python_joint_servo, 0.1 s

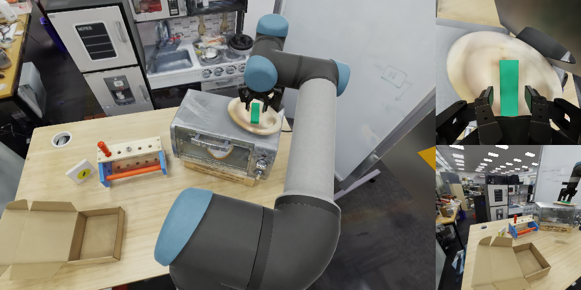R joints -217 -62 61 -89 -90 -9, 632 -309 309, 0 0 -100, -47 -88 0, 44. Camera 162 11 914, 51 -20 -84, -35 -94 0
arm.servo_j([-3.788, -1.080, 1.073, -1.559, -1.571, -0.160])
arm.gripper.move(0.044)

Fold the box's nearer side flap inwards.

arm.servo_j([-3.764, -1.235, 1.178, -1.621, -1.557, -0.134])
arm.gripper.move(0.021)
